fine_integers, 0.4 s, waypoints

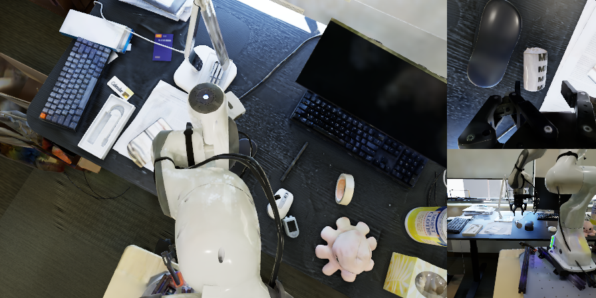R 519 204 108, 0 0 -100, -24 97 0, 62. Camera 324 84 1044, 19 8 -98, 38 -93 -1
51903,20381,10753,3748,-31187,13,6201

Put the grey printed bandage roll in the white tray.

51661,20359,2393,3789,-31169,79,6210
